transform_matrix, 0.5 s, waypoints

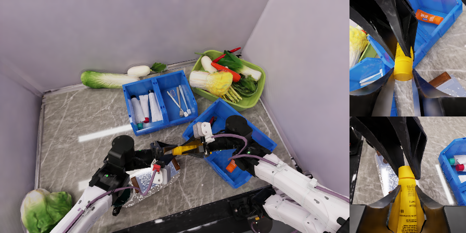R 253 -64 189, 14 98 -16, 99 -15 -2, 24. L 254 -34 189, -8 -97 -23, -84 19 -51, 28. Camera 140 -4 758, 39 -10 -91, -25 -97 0
right matrix: 0.048 0.989 0.143 0.253 0.157 -0.149 0.976 -0.064 0.986 -0.025 -0.163 0.189; gripper: 0.024
left matrix: -0.532 -0.843 -0.078 0.254 -0.150 0.185 -0.971 -0.034 0.833 -0.505 -0.225 0.189; gripper: 0.028

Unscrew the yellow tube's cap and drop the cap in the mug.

right matrix: 0.040 0.990 0.137 0.253 0.154 -0.141 0.978 -0.064 0.987 -0.018 -0.159 0.190; gripper: 0.000
left matrix: 0.632 -0.771 -0.080 0.252 -0.222 -0.082 -0.972 -0.032 0.742 0.632 -0.223 0.191; gripper: 0.000
